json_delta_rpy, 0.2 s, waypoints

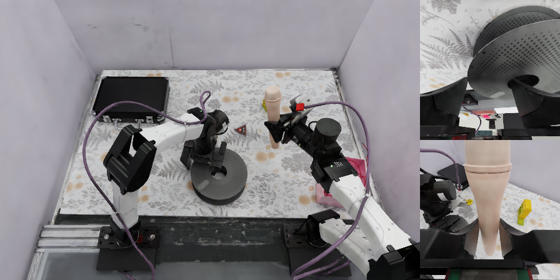R 301 -160 256, 81 57 -12, 58 -82 0, 36. L 227 66 65, 1 0 -100, -23 -97 0, 90. Camera -181 22 943, 51 1 -86, 0 -100 -2

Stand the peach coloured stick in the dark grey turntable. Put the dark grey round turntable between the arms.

{"right": {"position": {"x": -0.1, "y": 0.0, "z": -0.3}, "rotation": {"roll": 0.0, "pitch": 0.1, "yaw": 0.0}, "grip": 0.25}, "left": {"position": {"x": -0.8, "y": 1.4, "z": 3.8}, "rotation": {"roll": -0.4, "pitch": -0.2, "yaw": 0.0}, "grip": 1.00}}
